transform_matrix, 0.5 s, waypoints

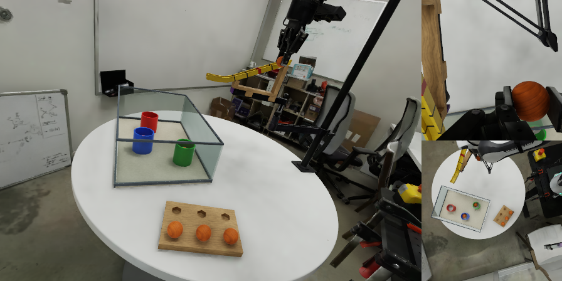R 575 -255 383, 2 -3 -100, -71 70 -4, 33. Camera 342 450 397, 45 -78 -44, -77 -58 25
matrix: -0.699 -0.714 0.022 0.575 -0.715 0.699 -0.032 -0.255 0.007 -0.038 -0.999 0.383; gripper: 0.033

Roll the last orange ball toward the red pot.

matrix: -0.681 -0.732 -0.008 0.671 -0.732 0.681 0.000 -0.339 0.005 0.006 -1.000 0.380; gripper: 0.000
